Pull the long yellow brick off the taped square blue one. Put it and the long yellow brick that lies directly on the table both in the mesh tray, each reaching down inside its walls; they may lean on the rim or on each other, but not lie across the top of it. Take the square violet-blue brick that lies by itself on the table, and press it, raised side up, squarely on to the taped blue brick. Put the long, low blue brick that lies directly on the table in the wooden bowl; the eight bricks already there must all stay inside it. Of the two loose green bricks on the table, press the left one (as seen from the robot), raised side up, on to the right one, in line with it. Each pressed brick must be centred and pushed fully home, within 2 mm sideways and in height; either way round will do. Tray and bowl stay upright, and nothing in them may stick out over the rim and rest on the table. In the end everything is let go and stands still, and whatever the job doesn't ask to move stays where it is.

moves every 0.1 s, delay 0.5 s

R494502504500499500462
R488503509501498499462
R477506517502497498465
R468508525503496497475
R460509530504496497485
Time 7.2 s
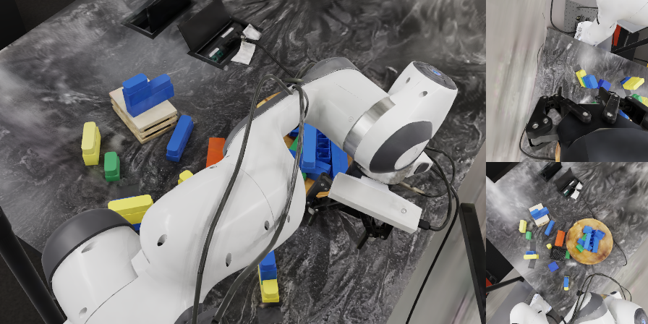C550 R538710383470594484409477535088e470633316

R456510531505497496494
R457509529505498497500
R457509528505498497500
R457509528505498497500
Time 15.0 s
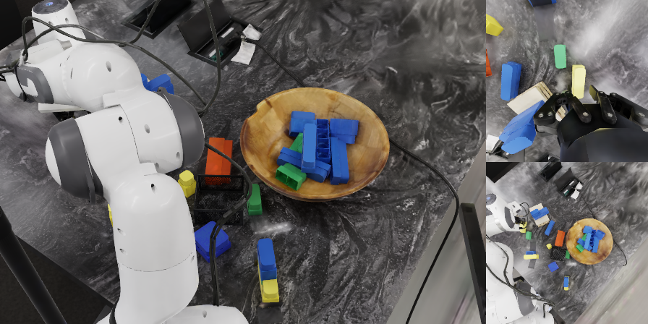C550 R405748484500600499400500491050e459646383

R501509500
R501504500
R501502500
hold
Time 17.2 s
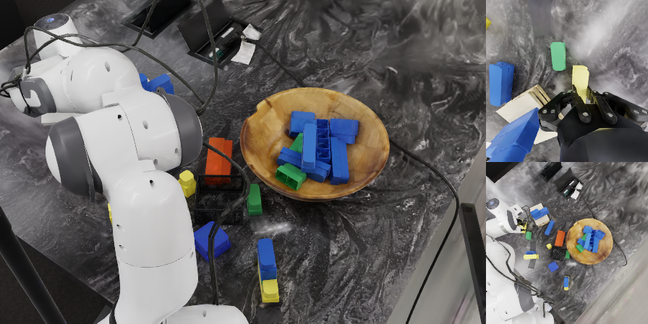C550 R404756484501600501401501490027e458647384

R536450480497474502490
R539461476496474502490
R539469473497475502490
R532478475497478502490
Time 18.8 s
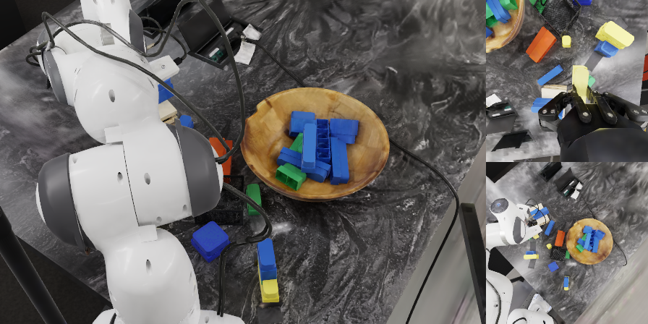C550 R440724469502600501425503434027e466633354

R532505481500480503490
R533507482501479503490
R529507485501480503490
R531509485501479503490
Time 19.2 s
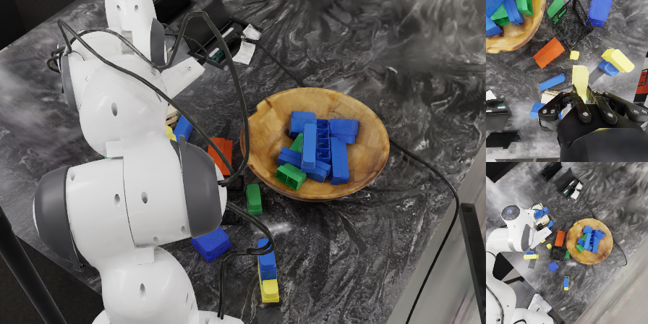C550 R452725463502600500438501421027e468631347

R533510485501479503490
R530509487502480503490
R530510488502481502490
R527509489502482502490
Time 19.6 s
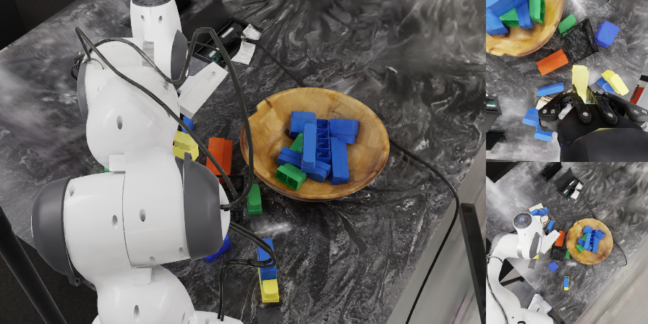C550 R463727457502600499453500412027e469631341

R524508491502483502490
R522507493502484501490
R515504497502488501490
R512504499502490500490
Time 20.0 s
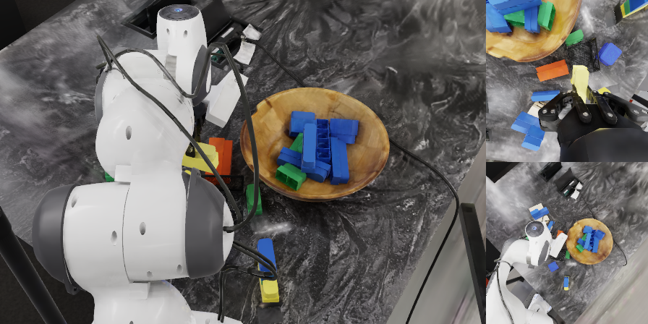C550 R474730451501600498469499405027e470631337

R510504501502492500490
R510505501502493500490
R510505502501493499490
R511504502501493499490
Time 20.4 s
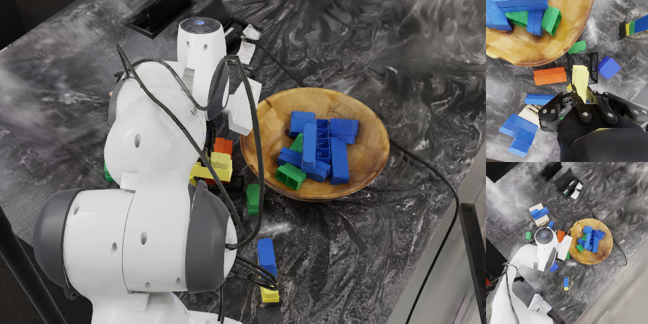C550 R481733447499600498482498402027e471631334

R511504502501493499490
R511504503502493499490
R510503503502494499490
R508501504502495499490
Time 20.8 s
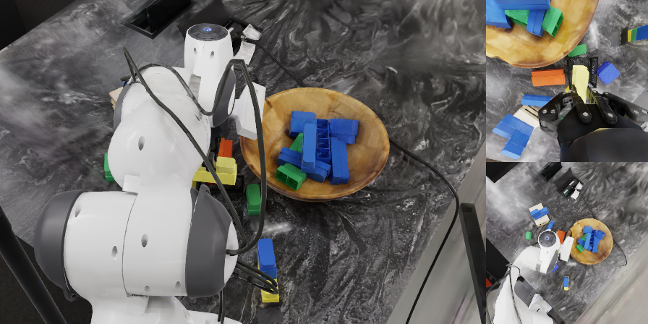C550 R483735446499600499487499401027e471631333

R506499505501496499490
R505497505501496499490
R504497506501497499490
R504497505501497499490
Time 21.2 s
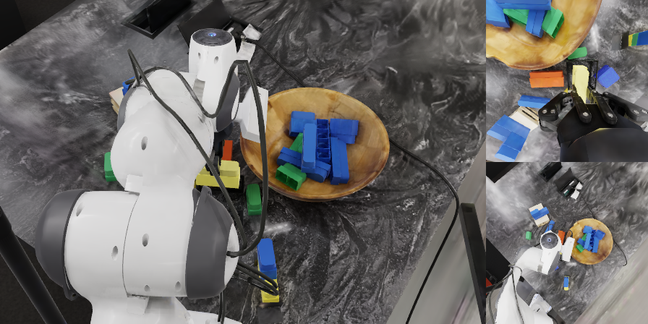C550 R485737445499600499491499400027e471631333

R502497505
R501498504
R499498503
R499499502
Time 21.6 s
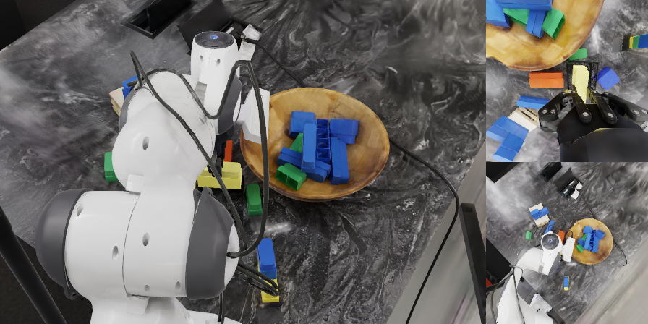C550 R486738444499600499493499400027e471631333

hold
hold
hold
hold
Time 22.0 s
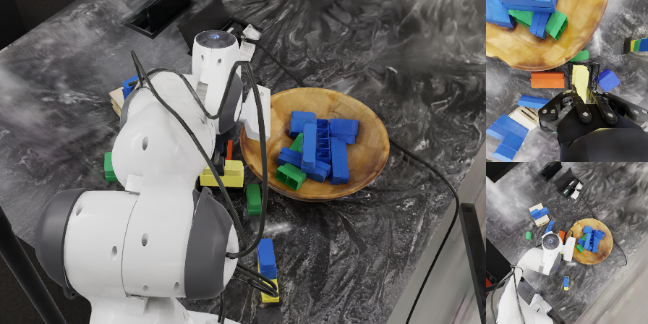C550 R487737445500600500495500400027e471631333

R498502499499499502490
R495504498498498503490
R495509498498498503490
R495513498498499503490
R495512498498500503490
R495509499
R495506500
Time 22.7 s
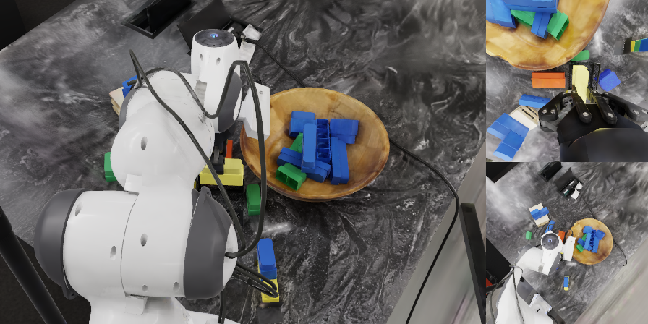C550 R487737446500600500496500400027e471631333

R495504500
R495503501
R495502501
R495507502
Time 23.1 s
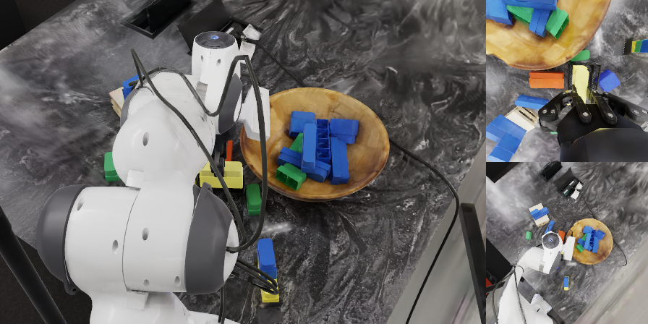C550 R486739445500600498497498400027e471631335

R496512504
R498519503
R498525502
R498528500
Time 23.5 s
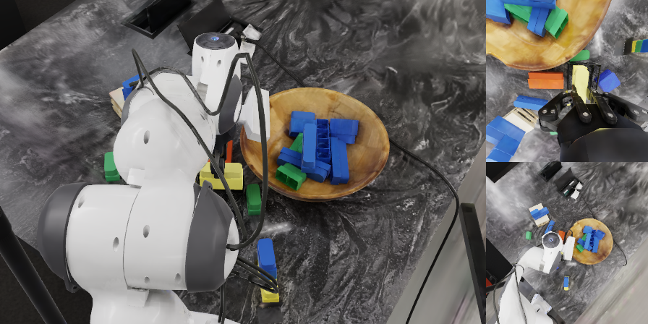C550 R486740445499600498497498400027e471631335

R498529499
R498526499
R498523499
R498518499
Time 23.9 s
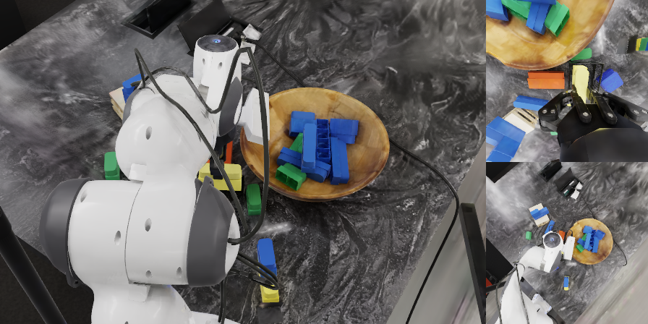C550 R486742446498600498497498400027e471631337

R498514499
R498509499
R498506499
R498503499
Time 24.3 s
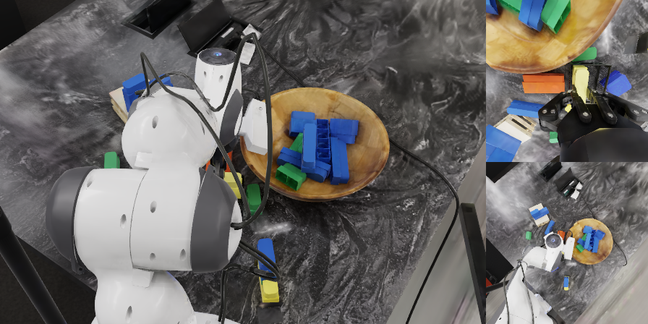C550 R486750446498600498497497400027e472631341

R497502499
R497502499501500500514
R497502499501500500506
R498495499501500500506
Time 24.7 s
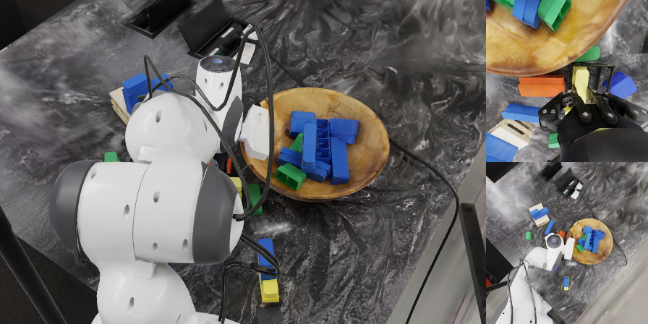C550 R486754446498600497497497400027e472631344

R498487499
R497475498
R495464496500499500500
R483460490500497500517
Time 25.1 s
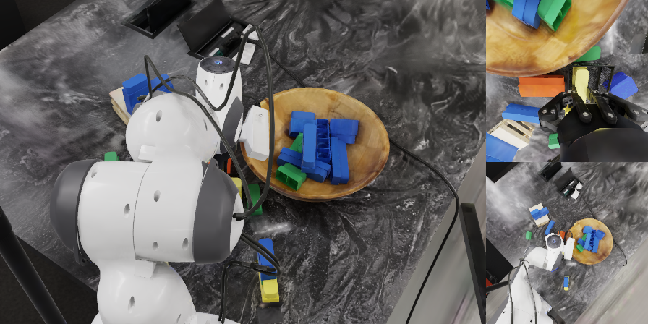C550 R486754446498600498497497400030e472631344

R472461484499496500517
R470468483499496500514
R465475479499496500500
R462480476499496499500
